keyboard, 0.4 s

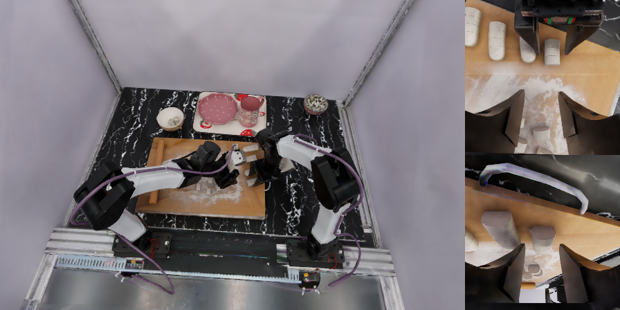R 110 889 414, -13 99 -6, 31 -1 -95, 45. L 25 841 405, 78 58 24, 31 -1 -95, 45. Camera 934, 2 86 51, 100 -2 0

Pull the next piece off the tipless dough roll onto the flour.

L> d36 f20 s2 e2 x1
